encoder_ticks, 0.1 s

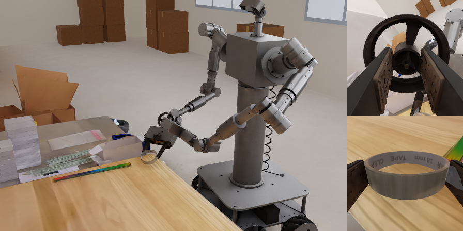R joints 107 -117 -93 -68 53 25 -62, 511 12 101, 65 64 -41, 70 -71 -1, 76. L joints 35 58 2 -89 -49 -44 22, 444 52 273, 11 -99 0, -82 -9 -57, 25. Camera 980 1615 908, -32 -88 -34, -94 34 0
3267,719,988,1270,2654,2335,1345,76,2447,2708,2066,1032,1490,1547,2295,25

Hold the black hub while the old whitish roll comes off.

3271,730,976,1284,2680,2322,1329,67,2447,2708,2066,1032,1490,1547,2295,14
